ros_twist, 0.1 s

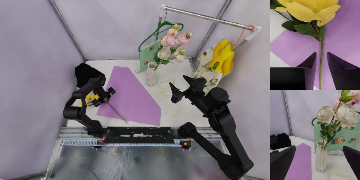R 204 -191 392, 86 49 -11, 50 -87 -1, 86. L 237 271 51, -12 -9 -99, 70 -72 -2, 18. Camera -110 13 855, 49 3 -87, 1 -100 -3

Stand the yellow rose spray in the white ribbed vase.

right_twist: {linear: {x: 0.000, y: 0.000, z: 0.000}, angular: {x: 0.00, y: 0.00, z: 0.00}}
right_gripper: {position: 0.086}
left_twist: {linear: {x: -0.003, y: -0.002, z: -0.018}, angular: {x: 0.00, y: 0.00, z: 0.00}}
left_gripper: {position: 0.018}
